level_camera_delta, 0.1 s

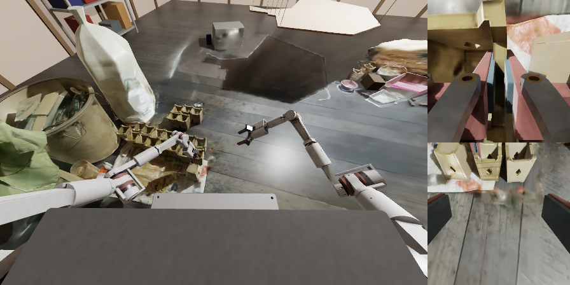R 151 708 506, -66 74 10, 15 0 99, 77. L -124 933 480, 30 95 0, -15 5 -99, 6. Base. Camera 1046, 0 83 56, 100 0 0

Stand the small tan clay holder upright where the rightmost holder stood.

R500500500500500500501 L497502499500500500494 B500500500
